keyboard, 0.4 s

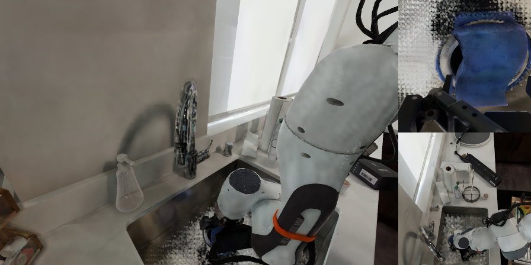R 98 580 395, -6 95 29, -99 -1 -17, 88. Camera 434, 2 42 91, 100 -5 0

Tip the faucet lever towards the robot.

> d5 r90 s1 i2 q4 j1 x17
